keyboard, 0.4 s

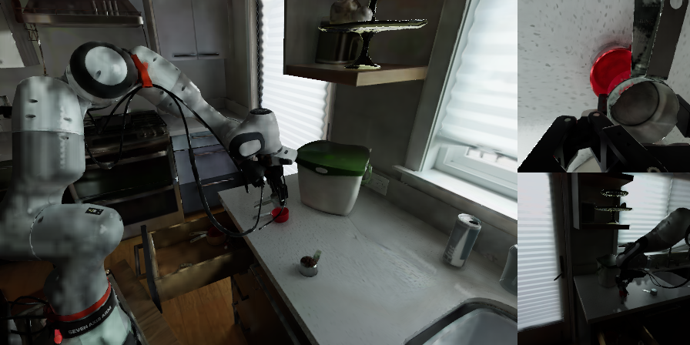R 67 515 824, 18 98 11, -36 -4 93, 62. Camera 603, -1 44 90, 100 2 0

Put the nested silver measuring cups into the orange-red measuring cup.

> s1 x40
